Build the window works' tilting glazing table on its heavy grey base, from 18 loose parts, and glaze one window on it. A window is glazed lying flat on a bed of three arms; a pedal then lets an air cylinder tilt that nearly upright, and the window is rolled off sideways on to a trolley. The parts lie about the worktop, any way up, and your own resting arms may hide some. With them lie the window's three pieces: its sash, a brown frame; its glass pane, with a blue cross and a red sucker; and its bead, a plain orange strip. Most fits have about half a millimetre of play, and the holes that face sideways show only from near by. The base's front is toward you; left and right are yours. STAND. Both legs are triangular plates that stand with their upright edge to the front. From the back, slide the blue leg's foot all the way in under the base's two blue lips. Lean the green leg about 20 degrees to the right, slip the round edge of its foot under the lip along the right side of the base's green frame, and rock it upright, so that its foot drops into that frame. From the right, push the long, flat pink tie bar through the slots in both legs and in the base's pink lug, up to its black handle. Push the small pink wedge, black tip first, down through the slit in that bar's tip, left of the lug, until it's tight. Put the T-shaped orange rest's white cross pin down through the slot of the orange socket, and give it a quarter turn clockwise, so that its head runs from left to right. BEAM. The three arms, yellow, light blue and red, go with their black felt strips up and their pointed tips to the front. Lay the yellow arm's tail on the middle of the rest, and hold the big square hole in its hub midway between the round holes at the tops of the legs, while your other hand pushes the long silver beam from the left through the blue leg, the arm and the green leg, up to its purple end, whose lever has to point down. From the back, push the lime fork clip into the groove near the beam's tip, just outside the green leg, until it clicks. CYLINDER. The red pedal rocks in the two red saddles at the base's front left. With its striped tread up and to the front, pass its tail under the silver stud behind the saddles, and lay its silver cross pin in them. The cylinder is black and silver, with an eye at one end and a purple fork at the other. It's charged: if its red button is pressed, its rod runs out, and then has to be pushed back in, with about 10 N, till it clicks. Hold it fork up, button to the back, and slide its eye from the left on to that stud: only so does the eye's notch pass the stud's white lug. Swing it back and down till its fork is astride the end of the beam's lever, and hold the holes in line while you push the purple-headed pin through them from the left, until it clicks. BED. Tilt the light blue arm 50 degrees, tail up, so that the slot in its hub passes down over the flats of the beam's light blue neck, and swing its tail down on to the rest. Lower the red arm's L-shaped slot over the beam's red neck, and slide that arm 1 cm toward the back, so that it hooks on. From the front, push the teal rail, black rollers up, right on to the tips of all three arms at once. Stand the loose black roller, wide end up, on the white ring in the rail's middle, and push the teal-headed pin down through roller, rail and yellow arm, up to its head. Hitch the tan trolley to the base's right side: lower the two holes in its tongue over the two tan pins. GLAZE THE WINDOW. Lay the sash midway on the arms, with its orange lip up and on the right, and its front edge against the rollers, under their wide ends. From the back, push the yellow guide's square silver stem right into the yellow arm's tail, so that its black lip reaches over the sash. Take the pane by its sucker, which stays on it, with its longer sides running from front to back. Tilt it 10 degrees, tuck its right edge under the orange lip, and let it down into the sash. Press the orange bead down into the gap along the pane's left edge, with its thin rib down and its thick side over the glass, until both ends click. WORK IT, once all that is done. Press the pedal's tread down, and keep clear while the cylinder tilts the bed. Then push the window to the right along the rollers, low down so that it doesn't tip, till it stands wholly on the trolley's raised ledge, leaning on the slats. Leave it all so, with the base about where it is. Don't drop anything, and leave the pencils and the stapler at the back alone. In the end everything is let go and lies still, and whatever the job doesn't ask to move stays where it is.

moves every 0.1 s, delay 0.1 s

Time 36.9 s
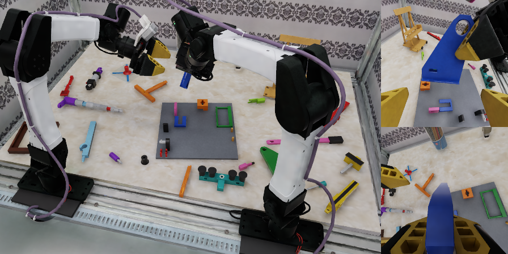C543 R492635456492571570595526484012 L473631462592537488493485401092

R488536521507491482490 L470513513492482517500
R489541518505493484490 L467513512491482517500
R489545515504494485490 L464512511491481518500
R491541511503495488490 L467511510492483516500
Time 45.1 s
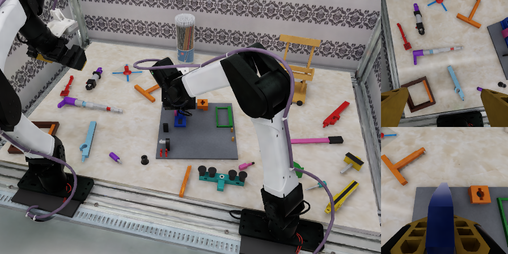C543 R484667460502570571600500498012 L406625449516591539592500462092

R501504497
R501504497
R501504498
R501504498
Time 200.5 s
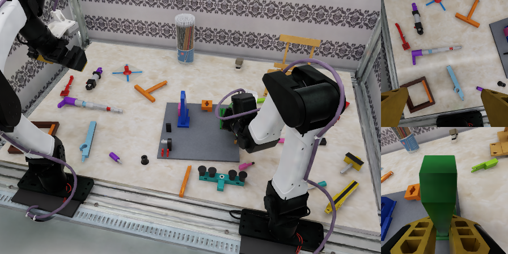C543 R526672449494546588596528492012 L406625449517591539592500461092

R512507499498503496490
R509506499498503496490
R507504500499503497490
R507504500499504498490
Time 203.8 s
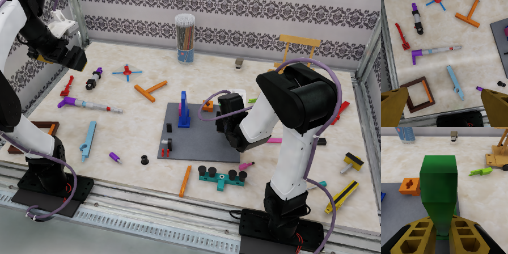C543 R525673449506548588600502492012 L406625449517591539592500461092

R496504502498499495490
R495502503499499497490
R494500504500498499490
R494500504
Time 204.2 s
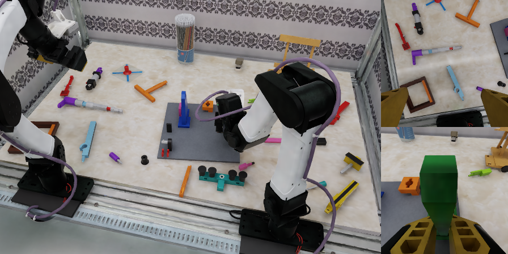C543 R524673449507548587600500492012 L406625449517591539592500461092

R494500504
R494500504
R494500504
R494500504
R494500504
R494500504
R494500504
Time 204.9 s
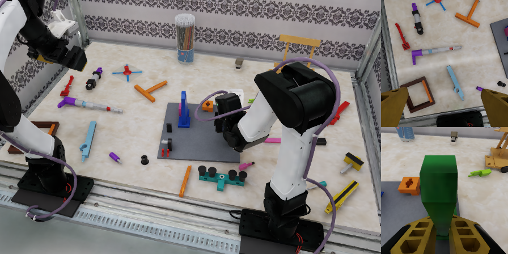C543 R524673449508548587600499492012 L406625449517591539592500461092

R495500504
R495500504
R495500504
R494500504
R495500503
R498500502500499500524
R502501500500500500524
R500498501501500501519
R492481510509499507500
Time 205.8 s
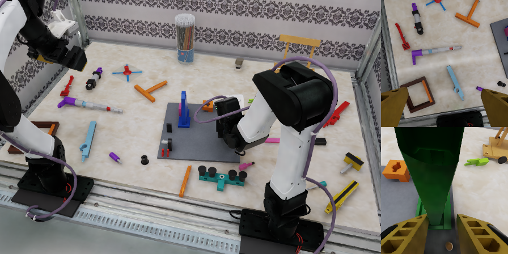C543 R527678446512554583599491491035 L406625449517591539592500461092

R492480511509499507500
R491480511509499508500
R490477506509499508500
R488474500510498508500
R488474500509499508500
R489473498509499508500
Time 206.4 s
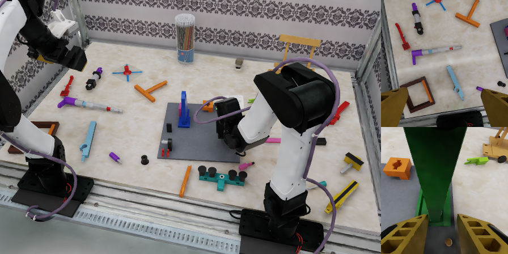C543 R527678443512556582599489492036 L406625449517591539592500461092

R488470501510500509500
R484467504513499511500
R478461508515497514500
R475460509516497515500
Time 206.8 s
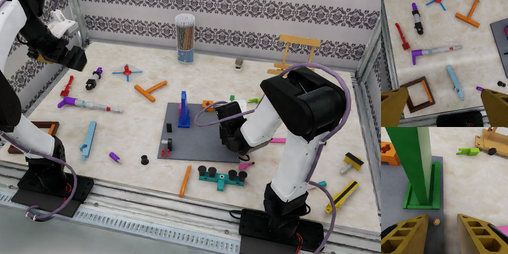C543 R530679438518558579598484490036 L406625449517591539592500461092

R475460510516497515500
R474461510516497515500
R476465512515497515500
R477467514515497516500
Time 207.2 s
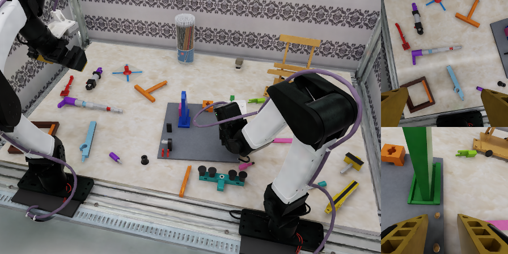C543 R530676436518557580598483490036 L406625449517591539592500461092

R477467517515497516500
R476467518515497516500
R475466519515496516500
R475466519516496516500
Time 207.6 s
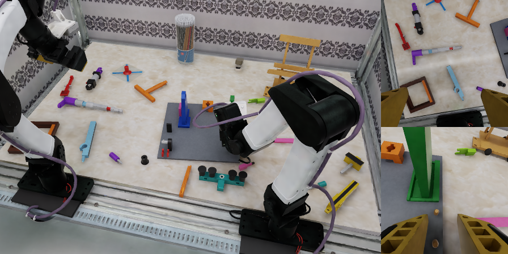C543 R530676435518557580598484489036 L406625449517591539592500461092

R476467519515496515500
R478472517513496513500
R482476516512497511500
R486478515511498509500
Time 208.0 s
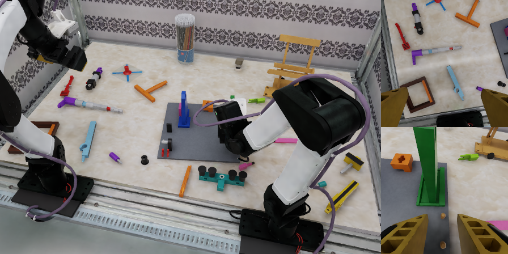C543 R527673436512555583599491491036 L406625449517591539592500461092

R489480514509499507500
R492483512508500505500
R495487509506500503500
R498492505504500502500
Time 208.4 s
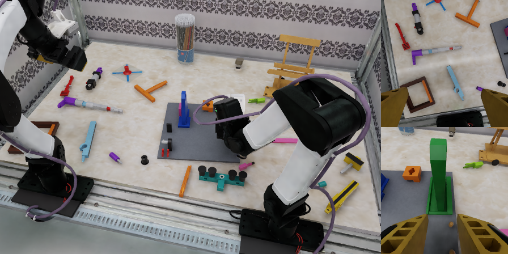C543 R524669439508550586600498492036 L406625449517591539592500461092

R500497502
hold
hold
R501501499
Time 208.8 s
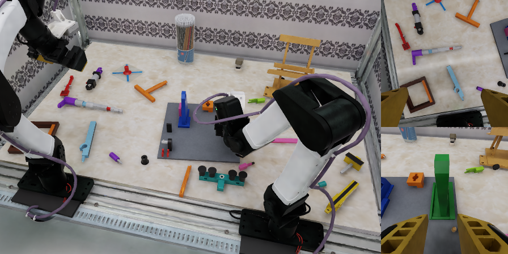C543 R524668440508548587600499492036 L406625449517591539592500461092

R501502499
R501501499
R501501499
R501501499
R501501499
R501501499
R501501499
R494501492497501500500
R487501485494501500500
R488504473489505500500
R497509465484510498500
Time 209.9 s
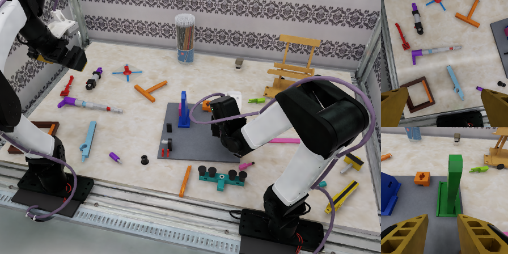C543 R518666437504550587600502495036 L406625449517591539592500461092

R510512462480514496500
R518513462478515494500
R526508468479517493500
R530504472479518493500
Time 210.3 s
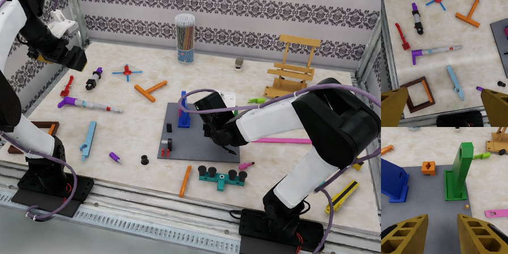C543 R516665430510562578599502486036 L406625449517591539592500461092

R534501478479520494500
R537501481479521495500
R539505483477521497500
R538510483475520498500
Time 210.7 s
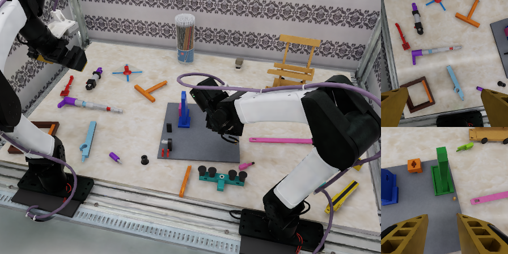C543 R522659429521572566595502468036 L406625449517591539592500461092

R536515483474519500500
R533515483474519501500
R532515483474519503500
R531514483475519504500
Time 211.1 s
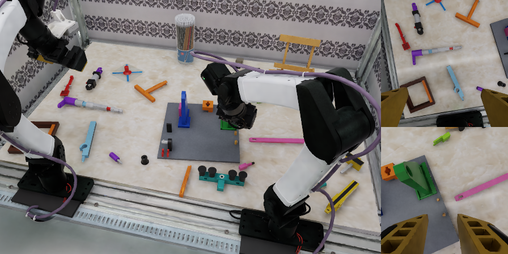C543 R530659430528582551588500452036 L406625449517591539592500461092

R531514483475519506500
R530515482475519506500
R529515482476519508500
R527515482476518509500
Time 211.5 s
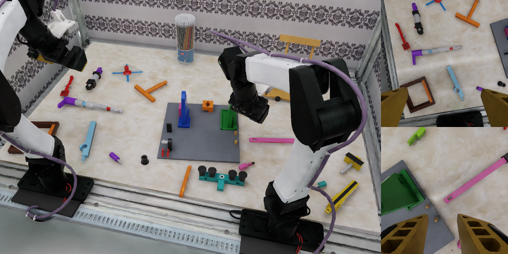C543 R539659432528590533577500436036 L406625449517591539592500461092

R526514481477518510500
R525514482477518511500
R525515481478518513500
R525515481478519514500
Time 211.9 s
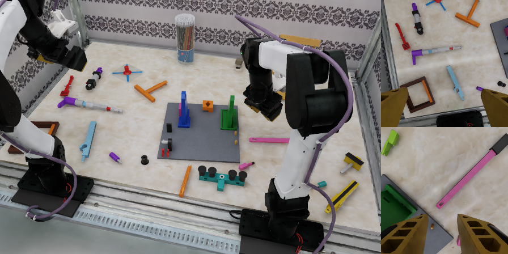C543 R548659434523596517563499422036 L406625449517591539592500461092

R524515481479519516500
R522514481480518517500
R521515481481518518500
R521515480482518519500
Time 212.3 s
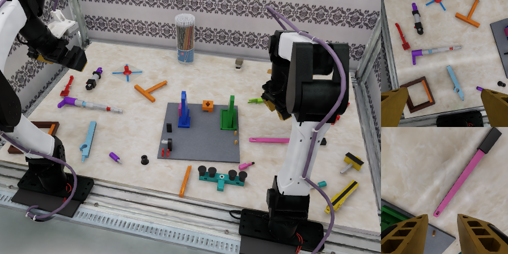C543 R560661436509599505544500410036 L406625449517591539592500461092

R521515480483517520500
R521515480484517521500
R520515481485516523500
R520516481487516524500
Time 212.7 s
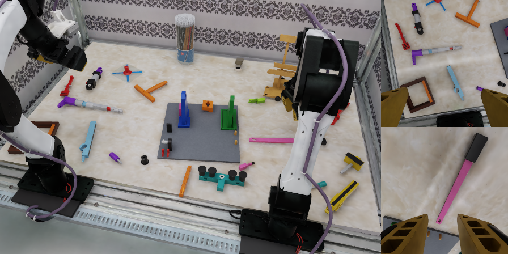C543 R572663437494600500525502403036 L406625449517591539592500461092

R520517480488515525500
R520517479490514525500
R518517479491512524500
R514517479492510523500
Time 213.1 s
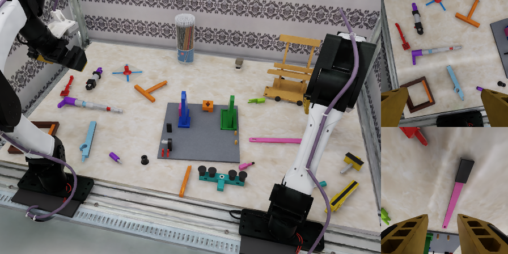C543 R586667436479598502507504400036 L406625449517591539592500461092

R501513480492506519500
R497513480492505518500
R496512481493504518500
R495512482493504517500
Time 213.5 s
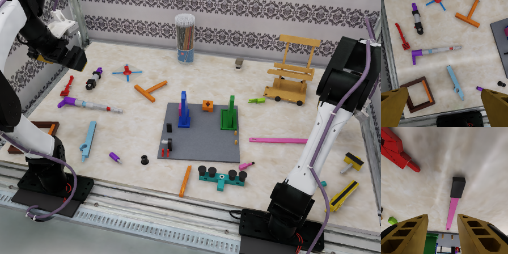C543 R592669435471596506500506400036 L406625449517591539592500461092

R495513481492504517500
R493512481492503516500
R491512483493502516500
R490512482493501516500
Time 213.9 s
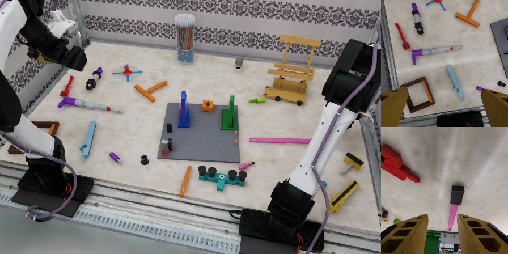C543 R597671434467594508496507400036 L406625449517591539592500461092

R489512481492501516500
R488512482492501515500
R486513482492500515500
R485513482493500515500
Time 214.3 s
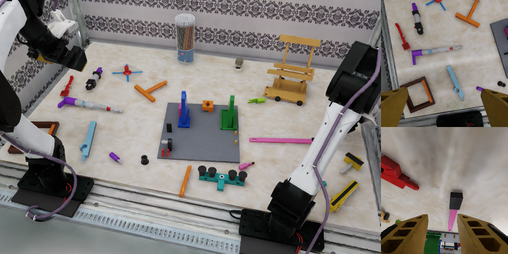C543 R599673434464593509495508400036 L406625449517591539592500461092

R484511483492500515500
R484509484492500514500
R483507484492500513500
R482506484492500513500
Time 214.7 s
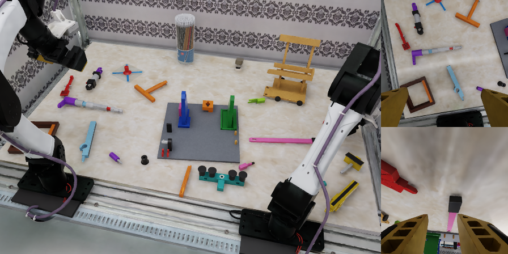C543 R599674434463592509496508400036 L406625449517591539592500461092

R482506484492500513500
R482506484492501513500
R483505484492501512500
R486502487493501509500
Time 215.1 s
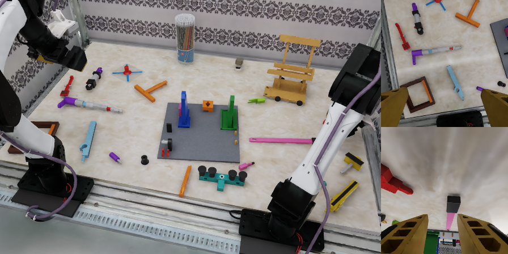C543 R598676432458590507495505400036 L406625449517591539592500461092

R489499490495500506500
R492498493497500504500
R495499495498500502500
R497500497
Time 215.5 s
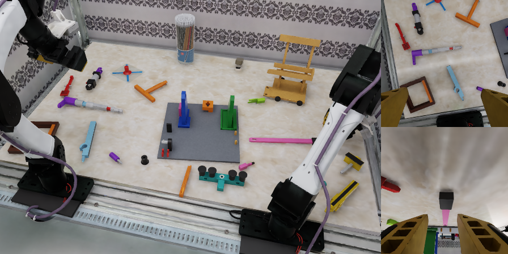C543 R595676430453588504495501400036 L406625449517591539592500461092

R499501498
hold
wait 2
R496505499
R493509500
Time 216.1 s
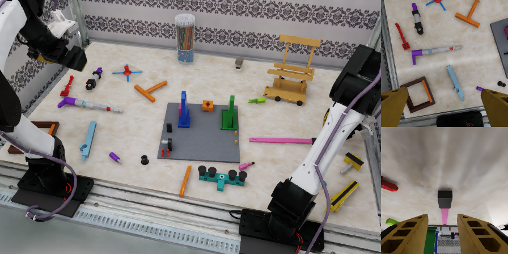C543 R595676429452588503495500400036 L406625449517591539592500461092

R492512502
R496512507502500497500
R499511511503500496500
R499510512504500496500
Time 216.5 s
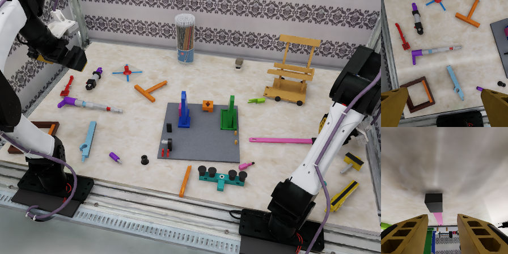C543 R591679427450586500495497400036 L406625449517591539592500461092

R500509512504501496500
R500510510503501496500
R501509511504501496500
R500510511503501496500
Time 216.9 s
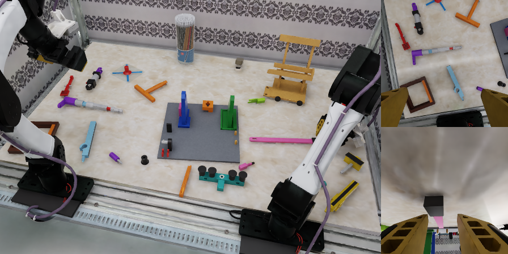C543 R590680427449586500495497400036 L406625449517591539592500461092

R500512510503500495500
R500515509502500494500
R501514509502500494500
R503514509502499493500
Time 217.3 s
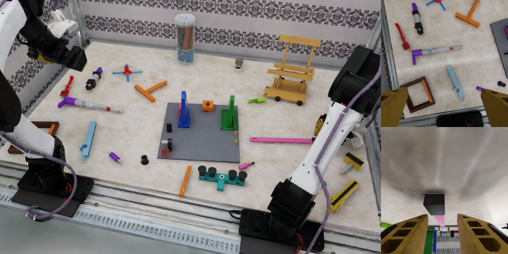C543 R589681428447585502493499400036 L406625449517591539592500461092

R504513508501499493500
R507509508501500494500
R507507507501500494500
R506507506501500495500
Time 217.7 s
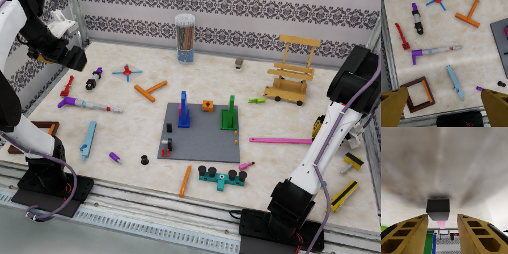C543 R589683428449586502494499400036 L406625449517591539592500461092

R505506505501500496500
R503504503
R502502501
hold
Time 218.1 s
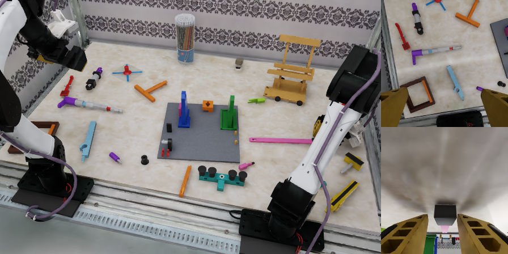C543 R590684430452588503494501400036 L406625449517591539592500461092

hold
hold
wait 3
R499500500500499500464
R499500500500499500464
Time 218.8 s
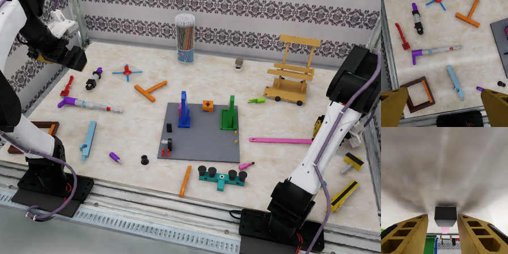C543 R590684430452588503494501400021 L406625449517591539592500461092

R499500499500499500480
R499500499500500500479
R499500499500500500479
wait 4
R499491499 L508498508500503499500
R499481499 L516496515500506498500
R499476499 L526493524500509497500
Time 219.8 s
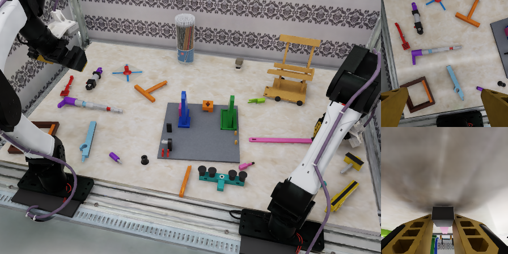C543 R590684430452588503494500400022 L407626450517591537591499460092

R498471499 L534489529502512496500
R499468499500500500490 L536488530503511495500
R500468504 L539489529503511494500
R502469510 L542490528503511493500
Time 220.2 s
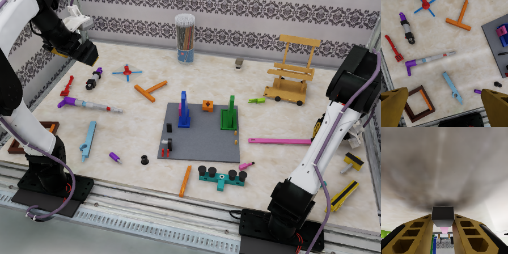C543 R589683429451587500495497400022 L416625458522592532586497449092

R502471513 L546490528503511493500
R501474510 L535491521503508493500
R499477515 L536492519503508493500
R497480522500503501490 L540494518502509493500
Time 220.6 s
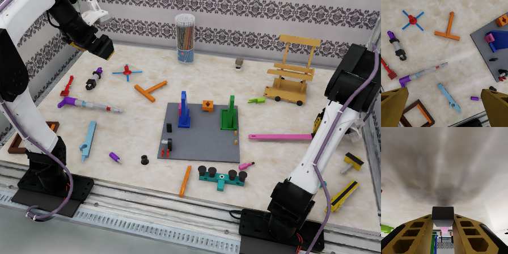C543 R589680431453588501496499400022 L425625464528591530581495441092

R496482530500503501490 L549494521501511493500
R493489531499504503490 L553497520501512493500
R490493528498505505490 L552499518501511493500
R489492527498505506490 L552499515501511493500
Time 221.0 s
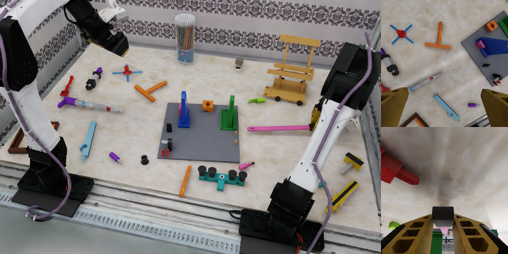C543 R589679441455589502497500400022 L439626469533591525572492431092

R489489526500505505490 L554499513500510492500
R489488524500504505490 L554500511500510492500
R489489521500504505490 L554502508499510493500
R490490519500504505490 L555503505499510493500
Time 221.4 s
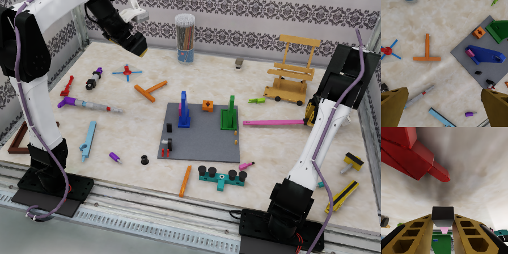C543 R586680449455589502496500400022 L453628472538590519564489424092

R490490516500504505490 L555503504499510493500
R490490514500503505490 L555505502499510493500
R490489512501503505490 L554506500499510493500
R489488508501503505490 L554507497499510493500
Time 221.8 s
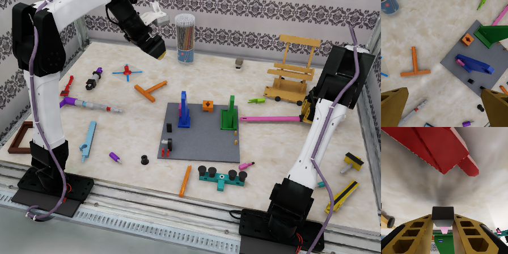C543 R584680453455589502496500400022 L468632473542590514555487418092

R488488506501503504490 L554507496498510493500
R489488505501503504490 L554508494498510493500
R489488504501503504490 L554509492498510494500
R489488504502503504490 L552510489498509494500
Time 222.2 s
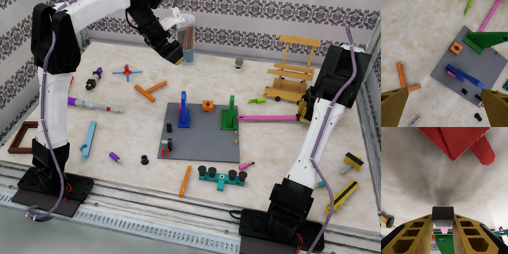C543 R582681453454589501495498400022 L481636472545589508547484413092

R491487504502503504490 L552511487498509494500
R491486505503502503490 L551512485497509494500
R491485506503502503490 L542508489498507495500
R491485506503502503490 L539508489497507495500
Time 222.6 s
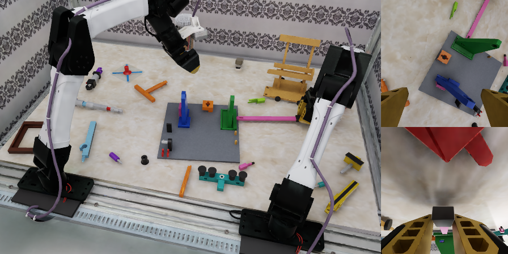C543 R582681453454589500494497400022 L494641468546589502538482409092

R491485507503502503490 L534507489498506495500
R491485507503502503490 L529505489498505495500
R492485507503502503490 L527506488497505496500
R492485506503502503490 L526504489497504496500
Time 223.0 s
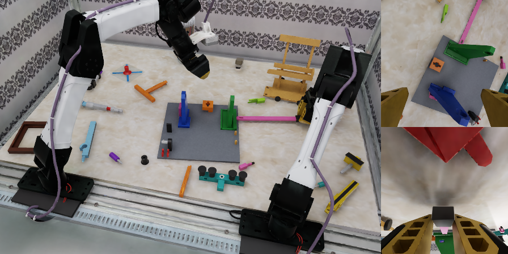C543 R582681453454589500494497400022 L500643465547588500534481408092

R492485506503502503490 L525505491497504496500
R492487506503501503490 L522505490497504496500
R492489505503501504490 L520504490497504496500
R493493504502500504490 L520503491498503496500
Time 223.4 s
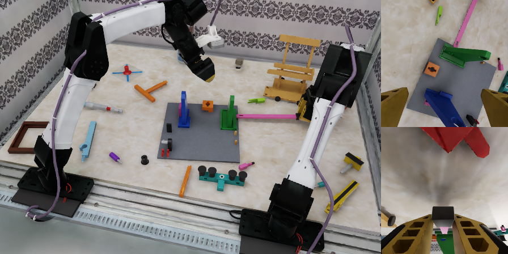C543 R582679453455589502493499400022 L504645463547588497531480407092

R493495503502500504490 L518502493498503496500
R493495503502500504490 L519502493498503496500
R493495503502500504490 L519503493498503496500
R496497501 L518503492498503496500
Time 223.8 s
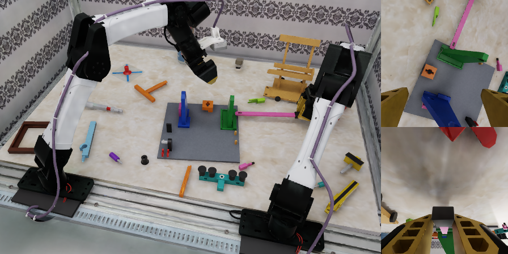C543 R577677456449586505492501400022 L506645463548588496530480407092

R511502495499499496490 L516502492498502496500
R511503494498500496490 L515501494498502496500
R511503495498500496490 L513501495498502497500
R511503495498499497490 L512502495498502497500
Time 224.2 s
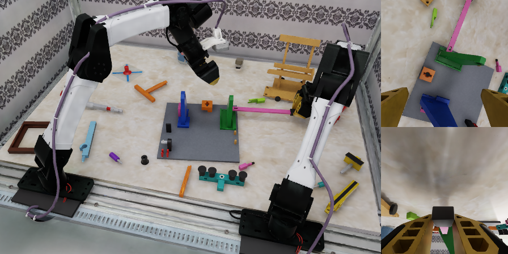C543 R577677456449586505492501400022 L507645462548588496529480406092

R510503495498499497490 L512502495498502497500
R509504496499499496490 L511502495497502497500
R508507496499499497490 L510501495498501498500
R508507496499499497490 L507500497
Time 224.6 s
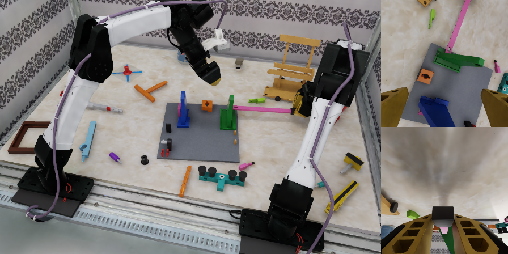C543 R578676456449586505493501400022 L509646461549587494528478407092

R507507497499499496490 L504498499
R506507497498499497490 L502498500
R503506498
R502505499
